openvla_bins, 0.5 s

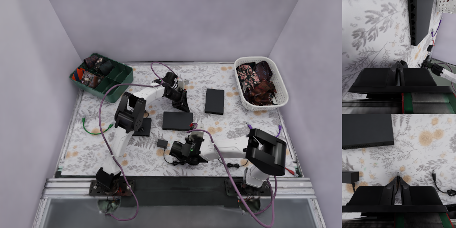R 107 169 979, 13 -21 97, 99 11 -11, 9. L 93 -23 1103, 77 36 53, 60 -9 -80, 0. Camera 950, -2 -52 -85

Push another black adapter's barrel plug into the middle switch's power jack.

119 107 148 128 123 119 0 128 128 128 128 128 128 0
